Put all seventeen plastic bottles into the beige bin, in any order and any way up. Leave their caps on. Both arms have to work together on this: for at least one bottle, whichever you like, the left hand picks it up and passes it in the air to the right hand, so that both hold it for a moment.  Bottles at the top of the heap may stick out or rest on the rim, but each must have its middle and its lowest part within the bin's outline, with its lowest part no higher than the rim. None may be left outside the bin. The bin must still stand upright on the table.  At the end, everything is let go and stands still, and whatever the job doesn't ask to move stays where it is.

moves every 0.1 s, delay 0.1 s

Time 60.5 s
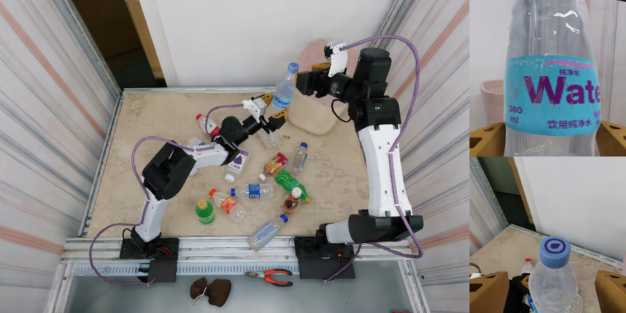C560 R541625395444529578583517554060 L535661397578463551552494415061

R494502519501503501500
R494502517501503500500
R494503516
R494502515
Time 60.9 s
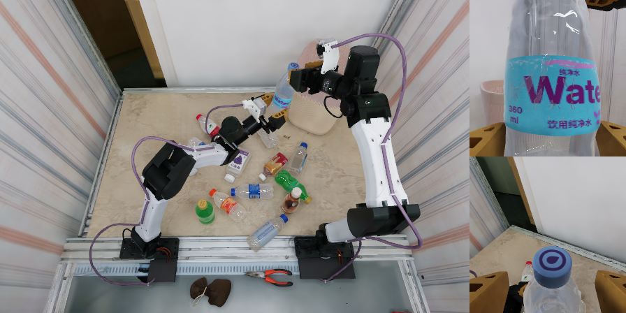C560 R538628400443529577582518554060 L535661397578463551552494415061

R496499513502503500500
R496497512502503500500
R497497511502503500500
R497498510
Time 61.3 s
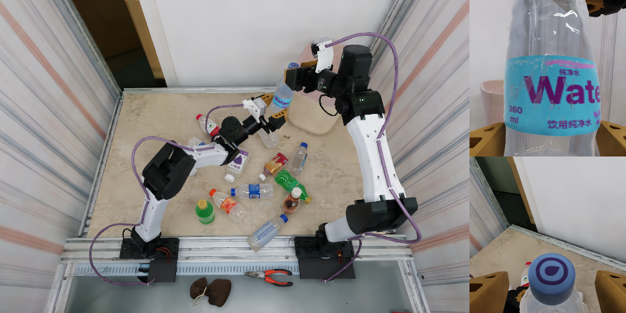C560 R536629402443530576582519554060 L535661397578463551552494415061

R497498510501502500500
R496498510
R497498510
R498495507502502500495
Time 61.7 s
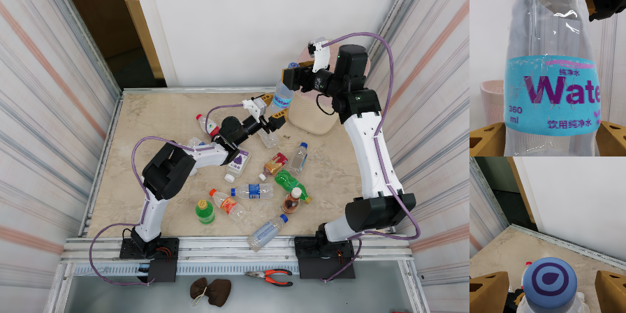C560 R534631404443531576582520554060 L535661397578463551552494415061

R500492505502503500495
R501491504503503500492
R501491504503503499492
R501491504503502499492
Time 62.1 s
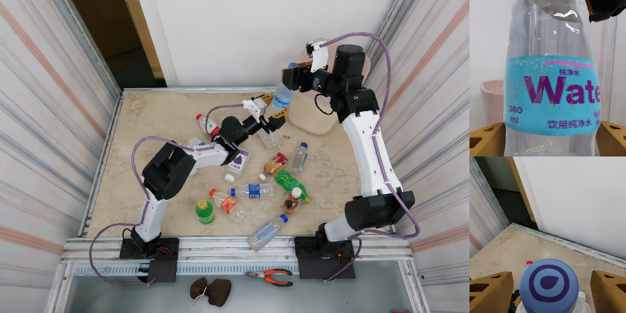C560 R534632405443531576582520554052 L535661397578463551552494415061

R501491504503502500492
R501494503502501500492
R500498502501501500492
R500499501500500500492
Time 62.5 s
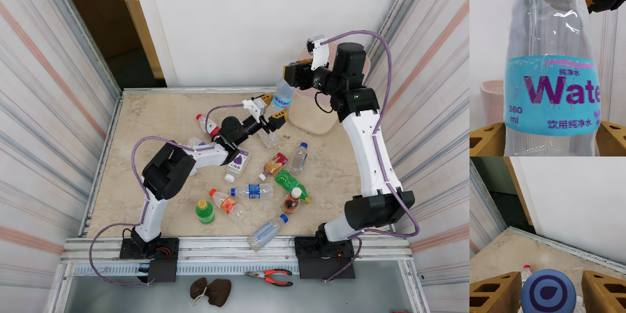C560 R534630405444529577583519553040 L535661397578463551552494415061

R500500500500500500492
R500500500500500500492
R501500500500500500492
R501500500500500500492
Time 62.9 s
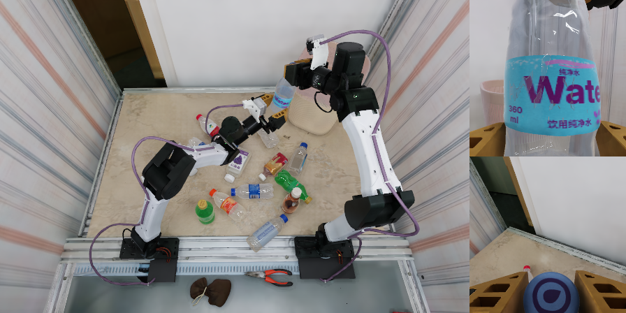C560 R534630406444529578583518553031 L535661397578463551552494415061

R501500500500500500495
R501500500500500500495
R501500500500500500506
hold
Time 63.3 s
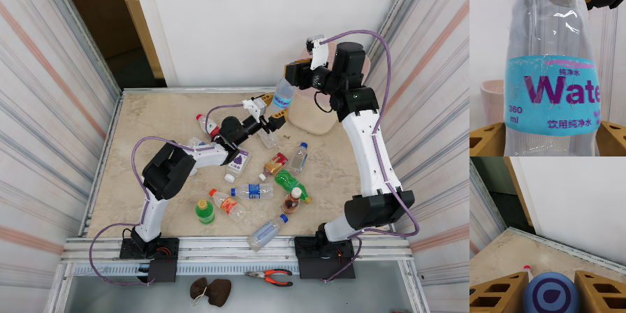C560 R534630406444529578583518553031 L535661397578463551552494415061

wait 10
L499500500501500500521
L499500499500500500521
L498500499500500500512
L498500499
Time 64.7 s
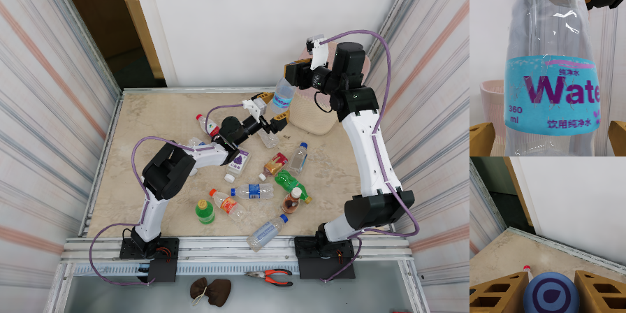C560 R534630406444529578583518553031 L535661397578463551552494415080

L487501492502500498500
L476501485503500497500
R507498505499501502500 L465510484499497498500
R514494511498503504500 L459506486497494499500
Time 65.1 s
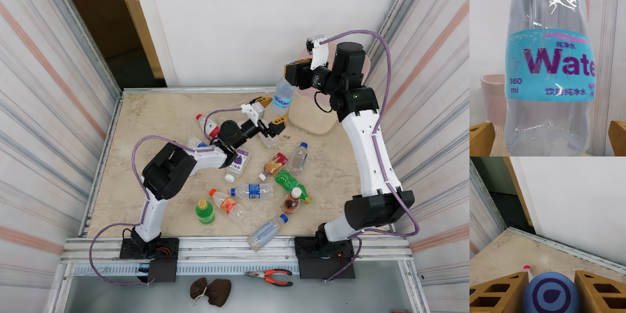C560 R534630406444529578583518553031 L533667395579465551553494415080

R515493512498503505500 L462491489498493497500
R521493516496504507500 L464488498496490497500
R524493518495504509500 L465495507492486498500
R523493517495504509500 L468502511490485500500
